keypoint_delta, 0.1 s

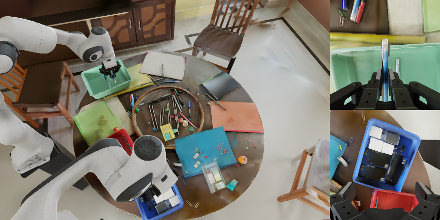R -42 805 180, 0 100 0, -73 0 -69, 85. L -320 967 827, -2 100 2, -91 -1 -42, 9. Camera 1122, 0 86 51, 100 0 0

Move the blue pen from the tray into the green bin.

L453540546512501498496500492
